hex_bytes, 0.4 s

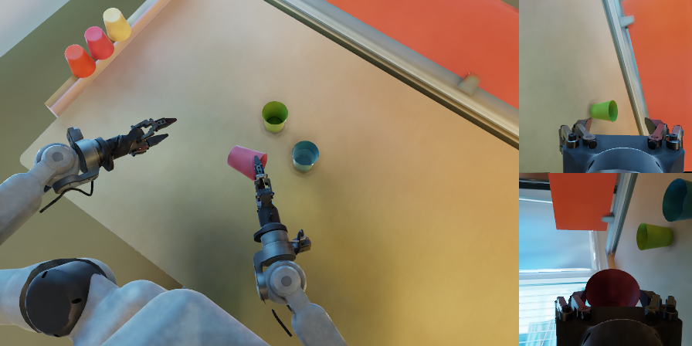R -6 1109 403, -20 19 96, 4 98 -19, 75. L -226 1089 499, 74 42 53, 42 -90 13, 80. Camera 1322, 0 94 33, 100 0 0

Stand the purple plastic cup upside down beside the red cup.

69978092F8DC7C79105CC6828AD84A7137547521B4
